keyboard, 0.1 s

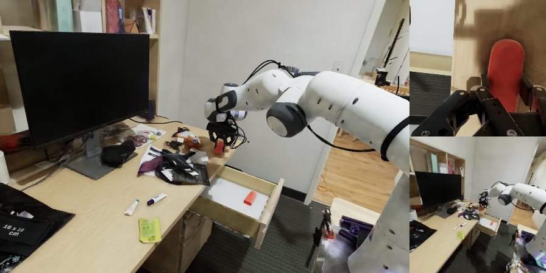R 146 584 1135, 0 99 16, -95 -5 31, 40. Camera 597, 5 42 91, 99 -12 0

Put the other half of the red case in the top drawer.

> r12 x40
